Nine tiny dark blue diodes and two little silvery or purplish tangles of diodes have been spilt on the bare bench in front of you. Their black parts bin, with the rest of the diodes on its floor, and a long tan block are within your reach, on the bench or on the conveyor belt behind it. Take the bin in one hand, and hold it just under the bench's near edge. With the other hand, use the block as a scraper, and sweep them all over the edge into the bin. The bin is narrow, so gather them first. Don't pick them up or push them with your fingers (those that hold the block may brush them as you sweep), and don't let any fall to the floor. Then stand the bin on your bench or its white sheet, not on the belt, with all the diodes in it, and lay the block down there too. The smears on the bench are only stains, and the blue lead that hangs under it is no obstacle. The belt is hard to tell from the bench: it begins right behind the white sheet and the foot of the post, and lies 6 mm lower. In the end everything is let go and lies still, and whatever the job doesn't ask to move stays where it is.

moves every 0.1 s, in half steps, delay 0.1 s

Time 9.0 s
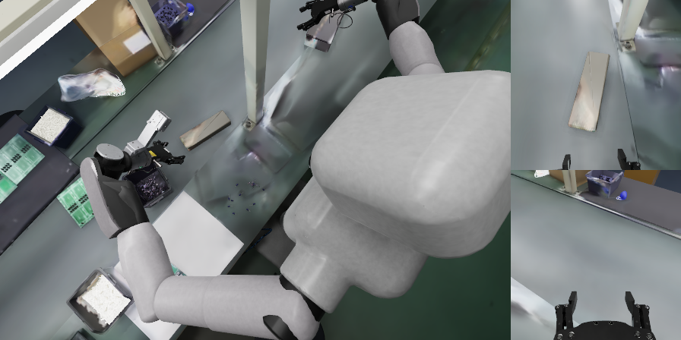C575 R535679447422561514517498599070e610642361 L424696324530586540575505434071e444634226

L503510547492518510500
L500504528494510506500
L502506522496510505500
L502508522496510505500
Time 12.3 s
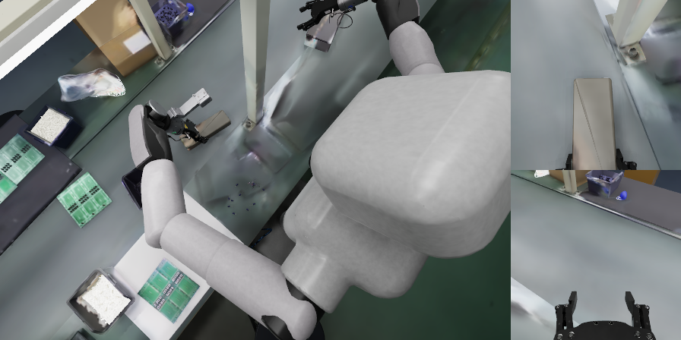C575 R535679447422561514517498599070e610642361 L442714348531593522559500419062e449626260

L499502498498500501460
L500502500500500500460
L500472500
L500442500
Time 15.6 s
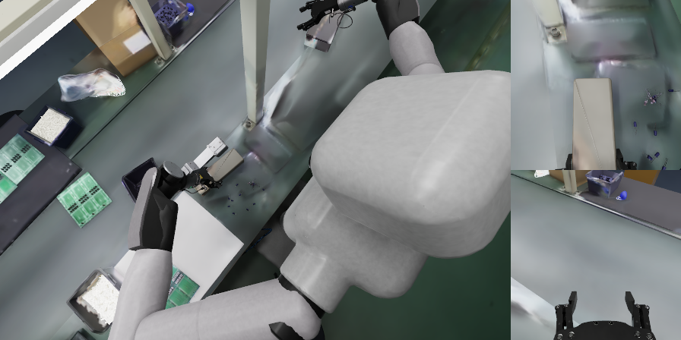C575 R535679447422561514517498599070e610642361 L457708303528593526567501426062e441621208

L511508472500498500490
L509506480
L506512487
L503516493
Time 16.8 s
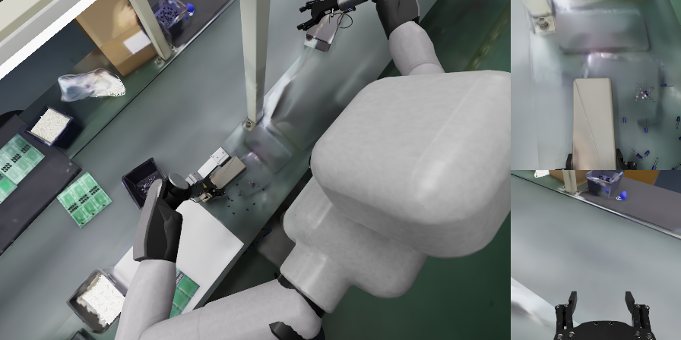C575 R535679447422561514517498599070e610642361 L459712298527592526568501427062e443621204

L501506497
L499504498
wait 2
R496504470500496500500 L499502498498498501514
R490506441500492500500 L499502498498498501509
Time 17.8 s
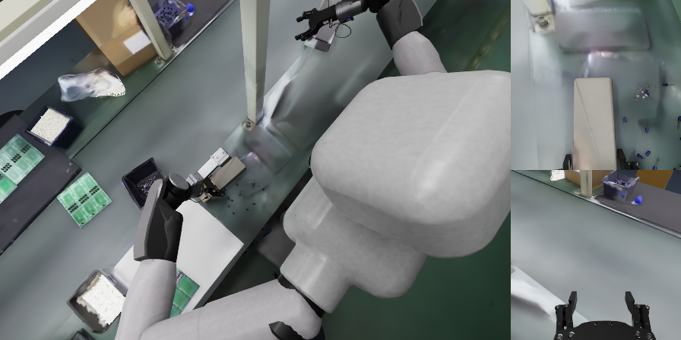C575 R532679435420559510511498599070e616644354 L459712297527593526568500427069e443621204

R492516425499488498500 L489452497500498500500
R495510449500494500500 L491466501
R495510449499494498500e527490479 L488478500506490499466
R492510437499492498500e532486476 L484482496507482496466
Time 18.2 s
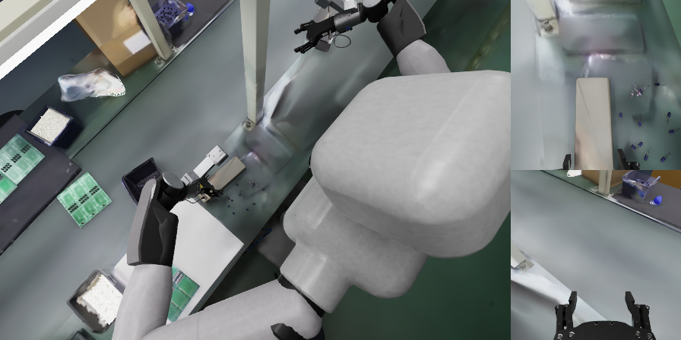C575 R530681423420559505504498600070e621644349 L458706297527593527570500428064e443619201

R492514425499488498500 L480484494505478497478
R495510449498492501500 L489488497503486498495
R495508449500494500500 L491490496505486497500
R491508435500492500500e522492475 L485490498508480498500
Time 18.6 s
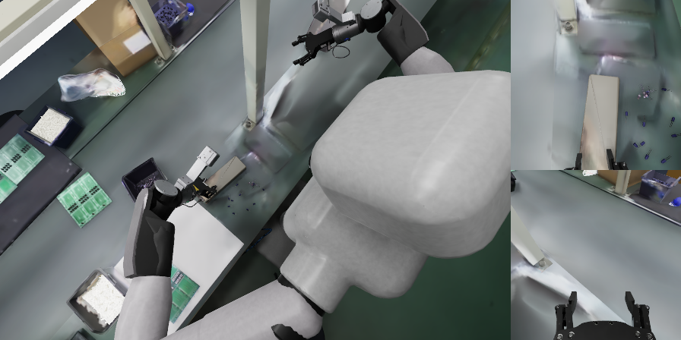C575 R529683411420560500498498600070e626643344 L454703296525591533578501438036e445617196

R489510425498490501500e526490473 L481490493508478498500
R495510449499492498500 L491494496505486497500
R493508450499492498500 L489494497503486498500
R490508438500490500500 L485490498506480499500
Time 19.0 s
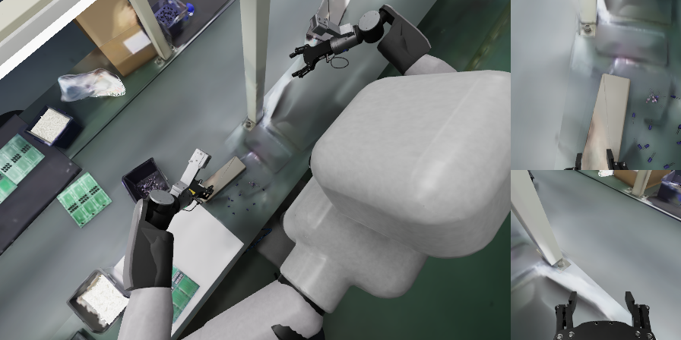C575 R527684399420560495492499600070e629642340 L451702295522589540586502449036e447616191

R490510426498490501500 L482490494508478498500
R495508449498494501500 L490494495506486499500
R492508449500494500500 L491494496504486500500
R489508436500492500500e515490479 L487490498506482499500
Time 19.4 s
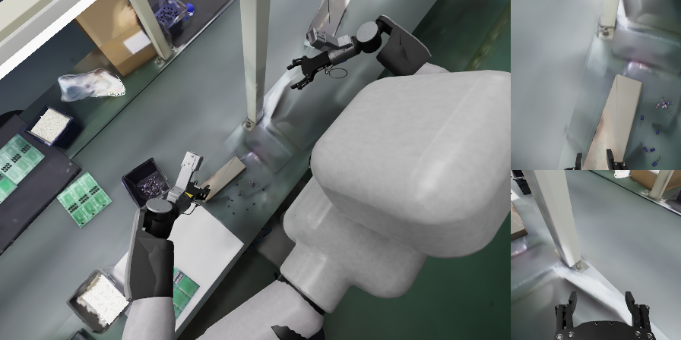C575 R525685388420560490487499599070e631642335 L448700294517587547592503461036e449615187

R488510423498488501500e516490476 L482490494508480498500
R494510448500492500500 L488492496506486499500e515502482
R492508449500494500500 L490494495504486500500e513502483
R491508435498490501500 L487492498507482500500
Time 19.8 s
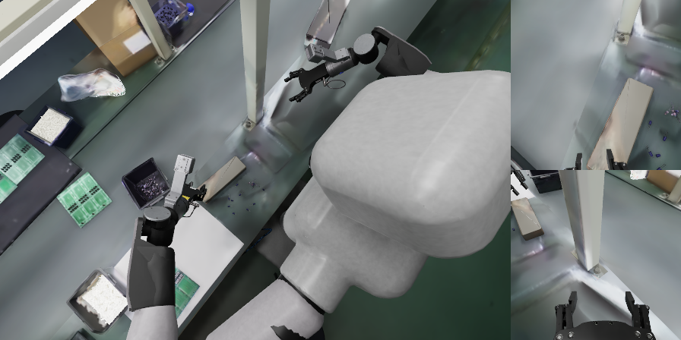C575 R523686376421559486481499598070e634641331 L445699294511584553596504473036e452615184

R489508425498488501500 L484490496507480500500
R493506450500492500500 L491492496504486500500
R491506447498492501500 L491492496505486501500
R489508436500492500500 L486490497507482500500
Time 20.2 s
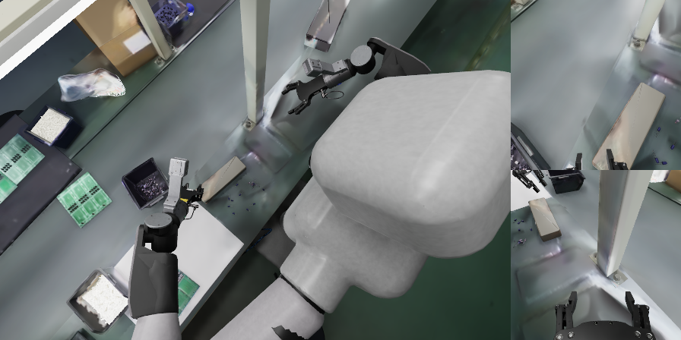C575 R521688364422559480475499597070e635640327 L441698293504582557599505486036e454614181

R487508424498490501500 L485490495507480500500
R491506447498492501500 L489494497505486501500
R486508450498492501500 L491494496505486501500
R477508439500490500500 L485490498507480500500
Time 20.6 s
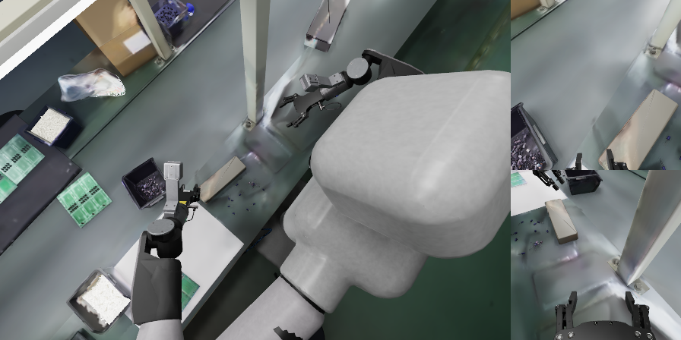C575 R519689352423559476469499595070e636640325 L438696292496579561600507499036e455612179

R473508428498486501500 L484490496507480500500
R481504453498490501500 L492492498505488501500
R473506460500490500500 L491492496505486501500
R460510454500488500500 L486490497508480502500
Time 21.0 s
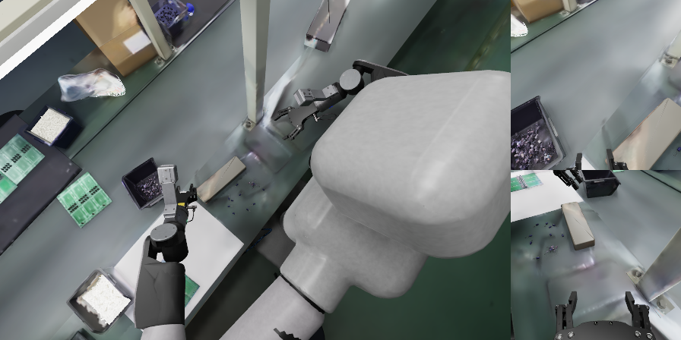C575 R514691341425559469462500593070e635641326 L435695291487577563599507512036e456611177

R453508442498484501500 L485490495507480503500
R468504463500488500500 L493494497504488500500
R462506472501490502500 L492494498505486501500
R448512468501486502500 L484492496507480503500
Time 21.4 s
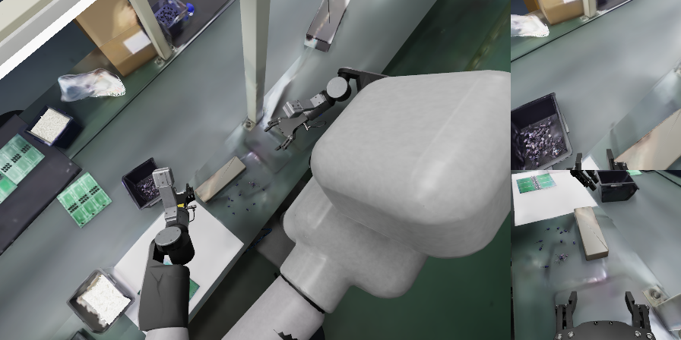C575 R507693332428558462454500589070e630646331 L432693291477573564597508525036e457610176

R438512460500484500500 L486492497507480503500
R458506477500490500500 L493494497504488502500
R455502476499488503500 L495494499504488502500
R445510470501486502500 L486492497507480503500
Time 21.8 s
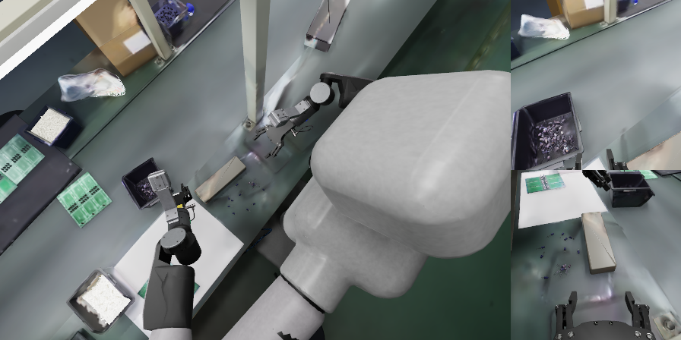C575 R497695325432558456446500584070e620652337 L428692290467570563592510537036e457611176

R436508468501486502500 L489494497507480503500
R452504478499490503500 L497496499504488500500
R459502483498490501500 L498496501504490500500
R464506482500490500500 L492494498504488502500
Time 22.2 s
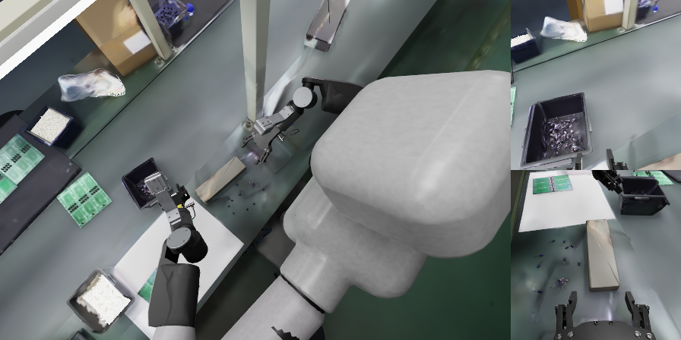C575 R487698320436558450439500579070e610659340 L425691289458567561587510549036e457612177

R466504486501492502500 L496496500504490502500
R473502486 L498496501503494501500
R478502490500496500500 L500498500503494501500
R482502490 L498496501e504512500
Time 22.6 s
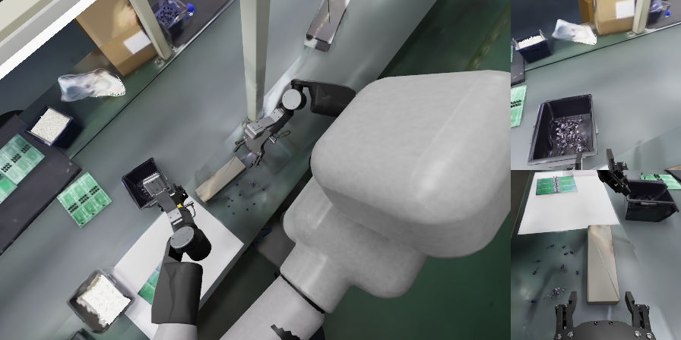C575 R481699317438558447435500576070e602661342 L423690288452565559583511555036e457613177

R485502495500496500500 L501498502500496500500
R489502493
R488502496 L501498502502498499500
R489500493500498500500 L498496501503496501500
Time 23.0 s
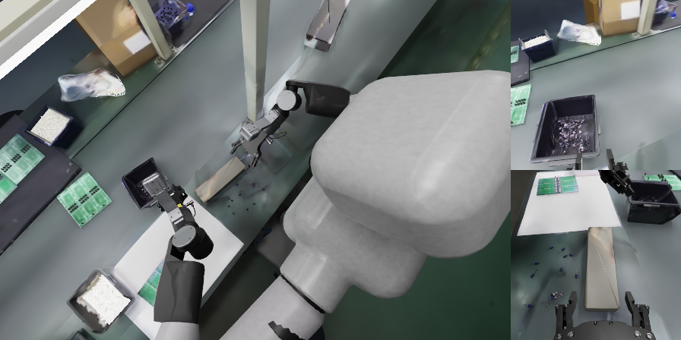C575 R479699315439558445433500574070e599663342 L423690288451565558581511557036e457615177

R490500495500496500500 L498496501
R491500496 L501498502
R495502499
hold
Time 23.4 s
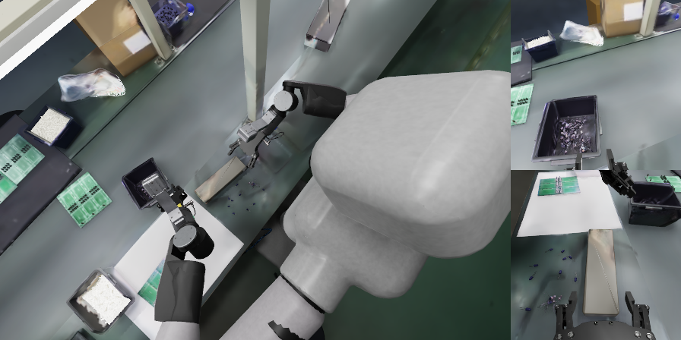C575 R477699314440558444432500573070e596663342 L422690288449564558580511559036e457615178

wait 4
R478508483 L482508525
R458518465 L465518547
R467512469 L469512538
R465512470498502501500 L469514538
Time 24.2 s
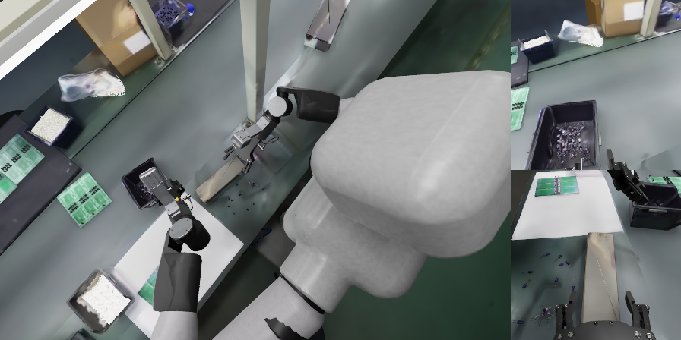C575 R473702310440558444432500573070e592665341 L419692293450564558581510558036e456620181

R456520466 L461520547
R470514469 L469512538
R482516483 L478516525
R486528492 L482528520
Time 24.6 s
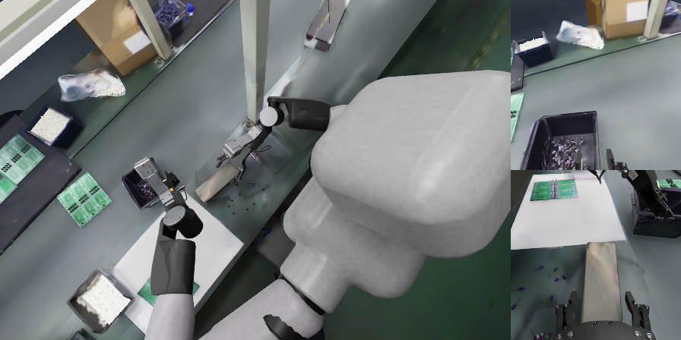C575 R466705304440557444432500574070e586668337 L414695300450564558580510559036e453627187

R487532487 L482536520
R486530488 L482538520e504536526
R490518492 L488522512e505526516
R496504498 L497510502
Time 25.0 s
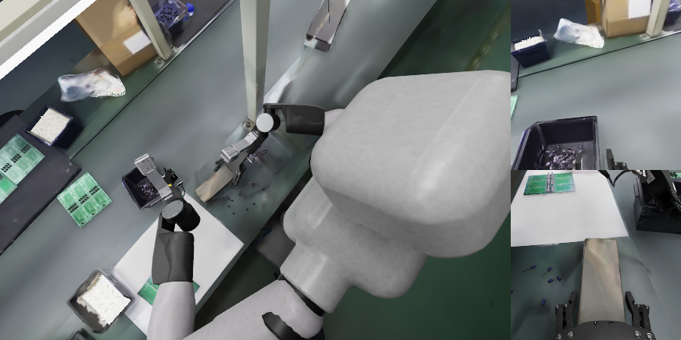C575 R463711302440557444432500574070e584669336 L410701305449564558581511558036e453632192

hold
R500500500502502499460 L497502499500498500464
R500500500502502499460 L497502499500498500464
R500500500500502500460 L499502498500500500478
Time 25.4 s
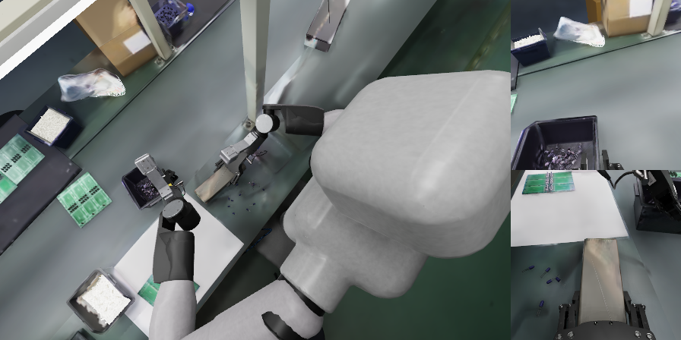C575 R463711302439558445433500574062e583669335 L410702305449564558580510559012e454633192

R500500500500500500460
R502500499500500500460
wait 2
L500488500
L500478500
